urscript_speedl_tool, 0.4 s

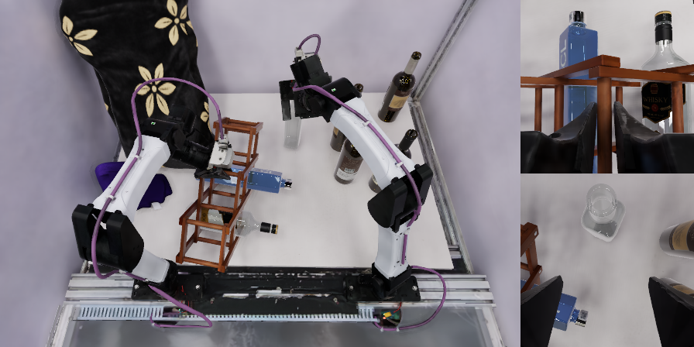R 103 696 600, -8 71 70, 99 -1 12, 84. L -107 744 424, 80 59 -7, -21 17 -96, 12. Camera 968, -2 87 49, 100 3 0

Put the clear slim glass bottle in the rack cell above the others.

speedl(in_tool([0.027, 0.007, 0.014, -0.01, 0.04, 0.01]), a=5) # right
rq_move(0) # right
speedl(in_tool([0.000, 0.000, 0.000, 0.00, 0.00, 0.00]), a=5) # left
rq_move(255) # left
